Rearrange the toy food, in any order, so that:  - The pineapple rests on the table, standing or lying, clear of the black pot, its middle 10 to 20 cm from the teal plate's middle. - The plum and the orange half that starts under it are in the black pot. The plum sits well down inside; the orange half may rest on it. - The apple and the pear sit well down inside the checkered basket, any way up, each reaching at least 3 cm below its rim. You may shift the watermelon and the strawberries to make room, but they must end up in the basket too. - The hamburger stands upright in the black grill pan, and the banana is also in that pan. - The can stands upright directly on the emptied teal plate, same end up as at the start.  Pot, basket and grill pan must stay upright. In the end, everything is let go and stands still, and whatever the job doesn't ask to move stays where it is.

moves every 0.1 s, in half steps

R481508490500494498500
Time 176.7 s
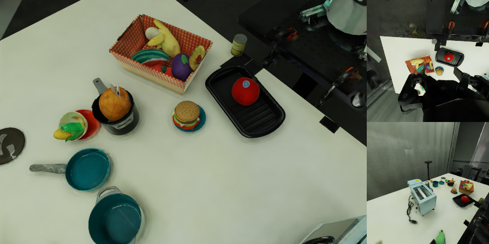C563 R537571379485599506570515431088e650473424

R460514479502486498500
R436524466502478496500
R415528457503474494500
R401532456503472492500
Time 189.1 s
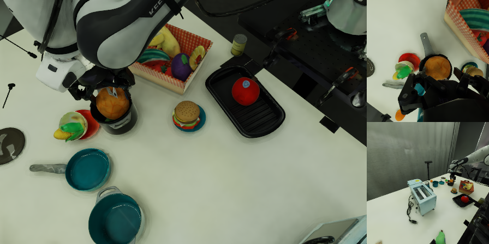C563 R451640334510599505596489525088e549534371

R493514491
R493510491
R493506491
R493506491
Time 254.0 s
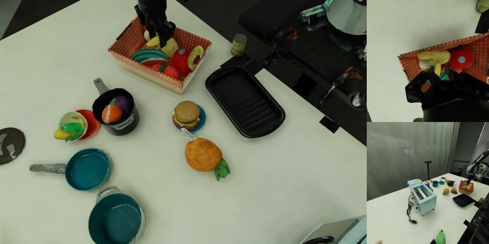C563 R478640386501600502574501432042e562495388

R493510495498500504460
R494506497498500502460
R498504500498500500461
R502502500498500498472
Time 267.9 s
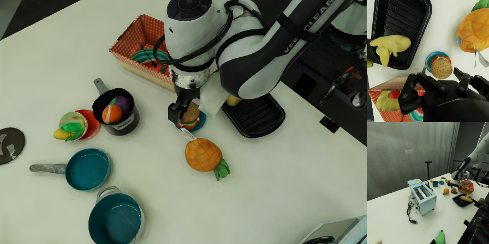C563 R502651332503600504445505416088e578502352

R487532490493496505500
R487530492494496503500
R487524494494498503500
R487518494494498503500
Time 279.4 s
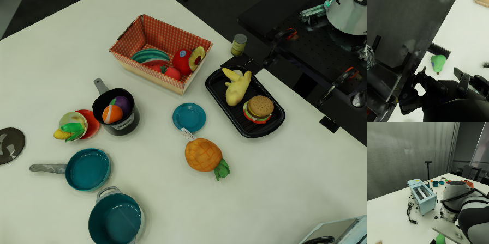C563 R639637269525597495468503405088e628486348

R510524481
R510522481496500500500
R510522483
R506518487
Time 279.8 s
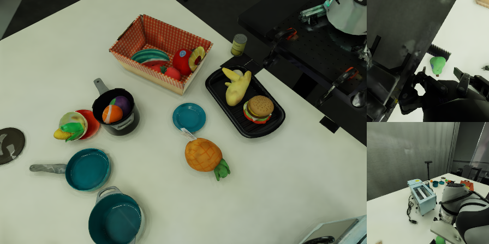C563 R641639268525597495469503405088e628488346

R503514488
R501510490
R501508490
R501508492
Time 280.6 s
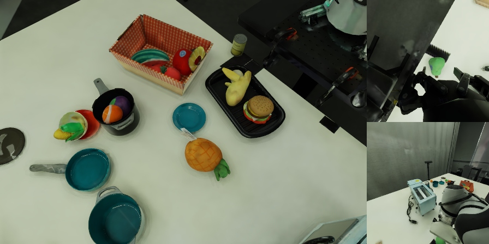C563 R641641267525597493468502405088e627489345

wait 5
R502500502
R502504500
R508526499500502498500
R512546497500504498500
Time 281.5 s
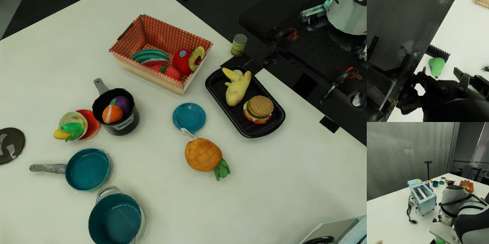C563 R642642267526596493468502405088e627490344

R515562496
R513568494
R511562491
R509550489
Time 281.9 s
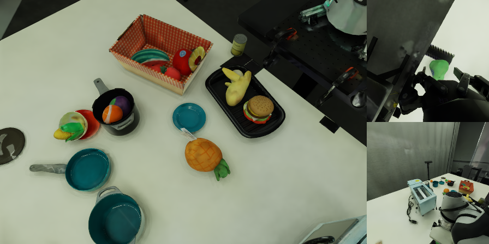C563 R644651267526596493466502406088e627496339

R507538489
R507530491
R505524491
R505522493
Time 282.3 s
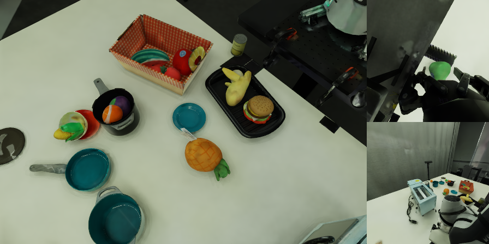C563 R645655266526596493466502406088e627499337

R505522493500502500500
R505520495
R503514494
R500508496
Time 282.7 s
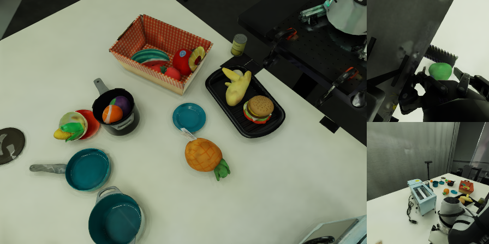C563 R645657266526596493466503406088e628501335

R500504496
hold
hold
hold
R500502500500500500460
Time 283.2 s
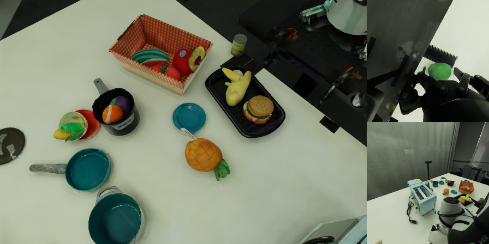C563 R645658266526596493466502406087e628502335

R500500500500500500460
R500498500500500500460
R500498500500500500460
R498498500500500500460
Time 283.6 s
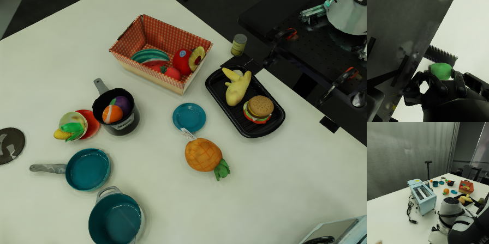C563 R646658266526596493466502406058e628502335

R496498500500500500460
R496498500500500500460
R498498500500500500460
R498494500
R498492500
R487456508500494504490
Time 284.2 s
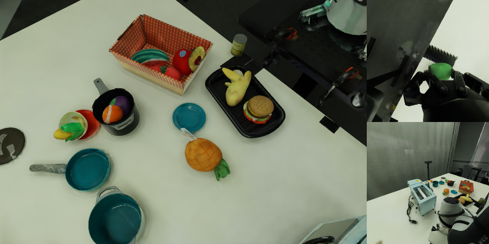C563 R645658265526596493466502406058e627501335

R476420517499488506490
R455412537499486508490
R440414561503484508490
R433426583505482509490
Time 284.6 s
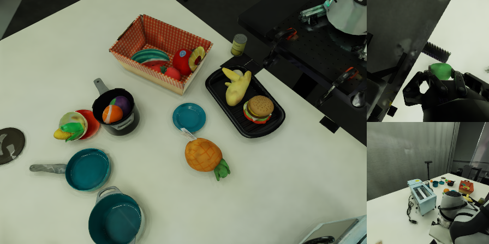C563 R639649265523597491470498405058e626495340

R428440592505484507490
R428450596505484505490
R426456596505486505490
R424458593505486505490
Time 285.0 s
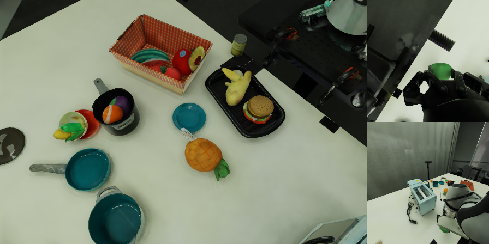C563 R628644275520598492475497403058e623488346

R424460591505486505490
R427462590506486503490
R427462588504486502490
R427462588504484502490
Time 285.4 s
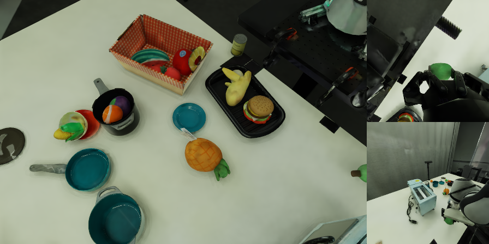C563 R615642284518598493480497402058e619484351

R429462588504484502490
R431464588504484502490
R433464587506484503490
R433464587506484503490
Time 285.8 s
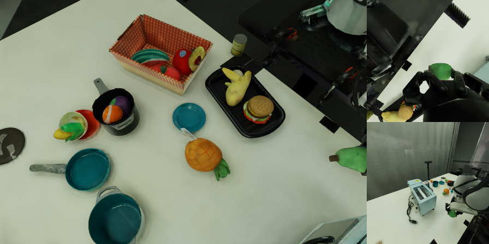C563 R603639293515599495486497401058e615480356

R433464585504484502490
R435464585504486502490
R435464585504486500490
R437464585504486500490
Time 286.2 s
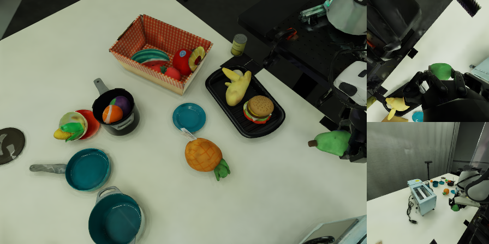C563 R591636302512599496491497400058e612477362

R437464585504484500490
R437466583504484500490
R439466583504484500490
R440466581504486500490
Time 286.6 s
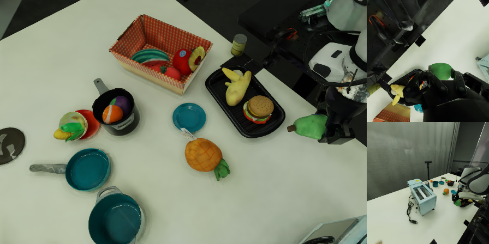C563 R579634311509600497498497400058e610475367

R442468582504486500490
R442468582504486500490
R442468580504486499490
R444468580504486499490
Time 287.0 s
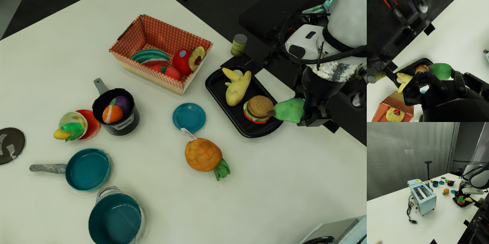C563 R567631321507600499503498400059e607473372

R444468578502486498490
R444470578502486500490
R444470576502486500490
R446470576504484499490
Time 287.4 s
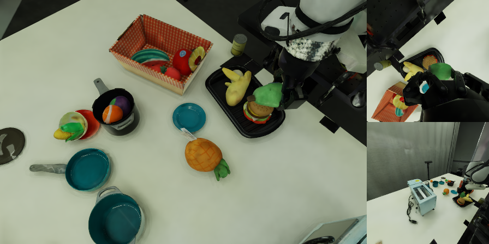C563 R555628330504600499509499400059e605472377

R447472574504484499490
R445472572504486499490
R441472569502486498490
R439472569502486498490
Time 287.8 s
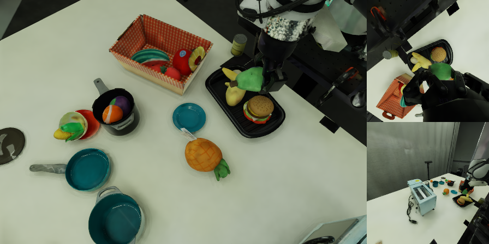C563 R544626340502600500515500401059e603471381

R437472567504486499490
R437472567504486499490
R438472565504486499490
R438472565504486500490
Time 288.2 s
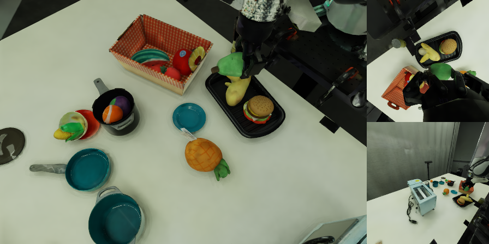C563 R533623349500600501521501402059e601471384

R436474565504486500490
R436476565504486499490
R436478565504486499490
R433480566506484499490
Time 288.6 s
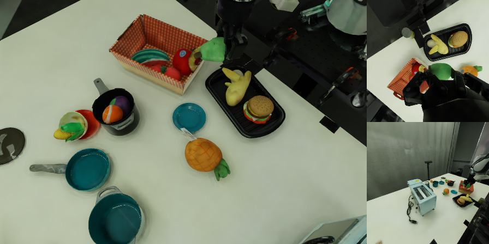C563 R521619357497600501526502403059e599471386

R431482566506484499490
R431486566508486499490
R429488566508486499490
R429488566508486499490
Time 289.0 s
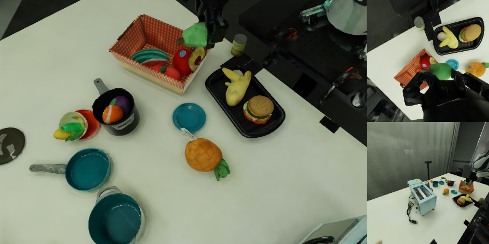C563 R510616366494600502532504405059e596472387

R427490566508486499490
R427490566506488497490
R428490564506488497490
R426490561504490497490
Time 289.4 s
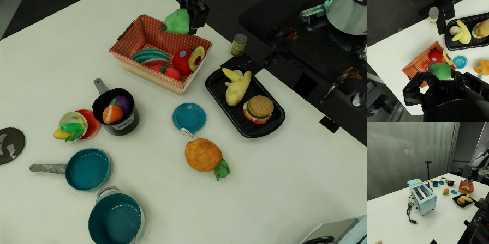C563 R499614376492600504537506408059e592473387

R426494561504488497490e456522497
R424498559504488497490e452524498
R426502558504488499490
R431508550504488499490
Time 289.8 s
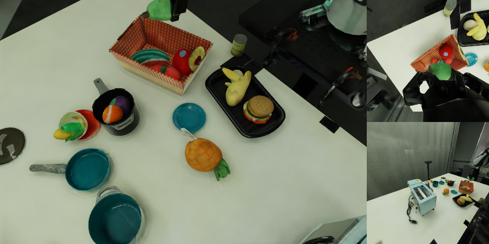C563 R487612386490599505542509410059e586476387

R438514543504488497490
R459514523502492496490
R468524514502492496490
R477530509502490496490
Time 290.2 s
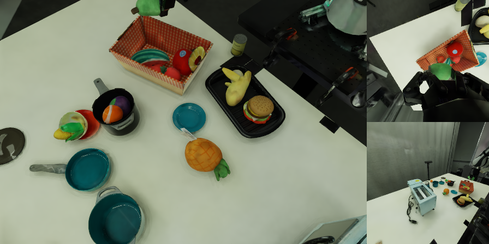C563 R480614391489599506546511412059e581479386

R479532507502490498490
R479532509502490500490
R479526509502492500490
R479522507502494502490
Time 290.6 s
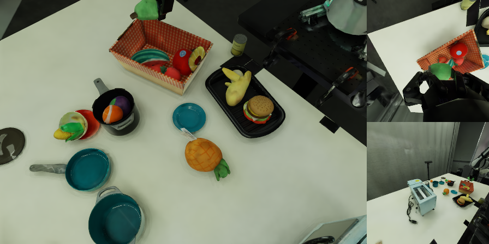C563 R478618393489599507550511414059e577482385

R479518506502494502490
R481516504502494502490
R483516504502494502490
R483514504
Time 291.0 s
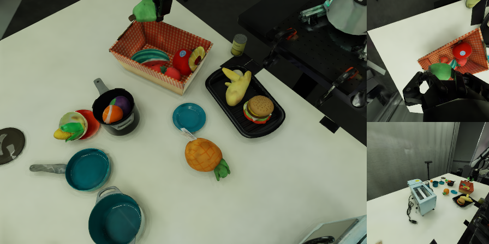C563 R476621394489599508551513415059e575484385

R488510503
R490506501
R492502499
R492500497
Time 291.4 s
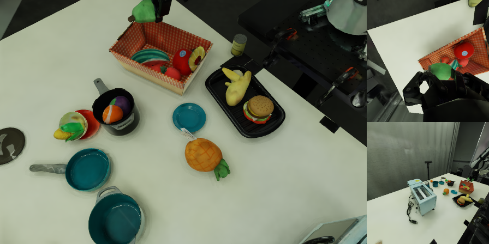C563 R476622395488599508552513416059e574485385

R495500495
R494500497
hold
hold
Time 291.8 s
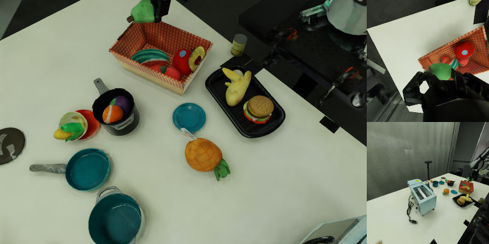C563 R475622394488599508552513416059e573485384

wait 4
R504514497
R507526495
R506554497
R506578499500502500490
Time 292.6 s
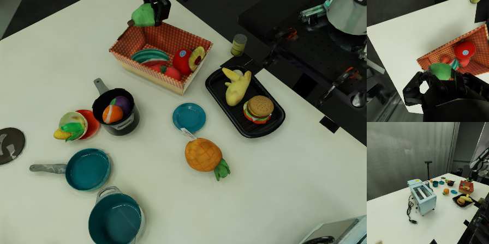C563 R475626393488599507552513416058e571487384

R501588504
R497588508
R491578507
R487564504
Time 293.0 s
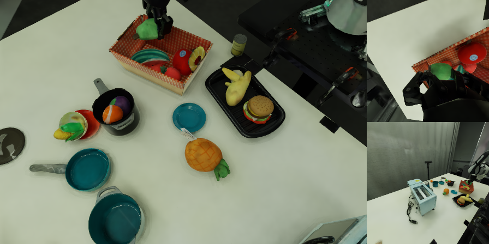C563 R476639394488599507551513415058e565493383

R486552502
R486540502
R488532503
R490524501
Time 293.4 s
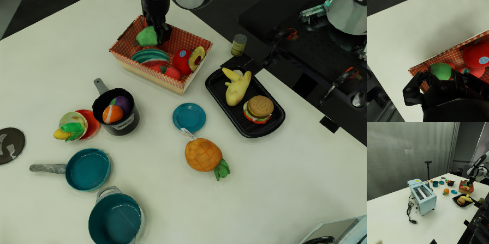C563 R475645395488599508551513415058e561498383

R492520501
R492518501
R494518499
R494516501
